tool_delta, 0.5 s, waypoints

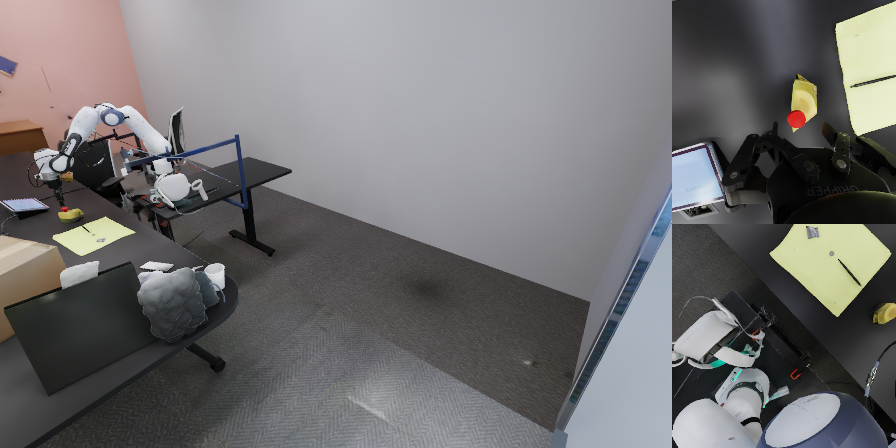R -1732 927 1991, 0 100 0, 60 0 -80, 77. Camera 1024, 0 47 88, 100 0 0

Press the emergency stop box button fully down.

R496502506500500500455
